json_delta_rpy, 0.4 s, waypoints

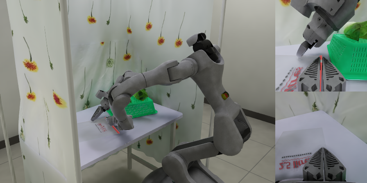R 672 178 20, 39 53 -76, 81 -59 0, 0. L 599 99 18, 85 -42 -33, -44 -90 0, 9. Camera -590 1395 857, 55 -76 -34, -81 -58 0

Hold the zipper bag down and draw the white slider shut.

{"right": {"position": {"x": -1.6, "y": -1.5, "z": -3.8}, "rotation": {"roll": -0.5, "pitch": 0.5, "yaw": -0.2}}, "left": {"position": {"x": -52.1, "y": 29.4, "z": 0.9}, "rotation": {"roll": -0.1, "pitch": 0.1, "yaw": 0.0}, "grip": 0.03}}
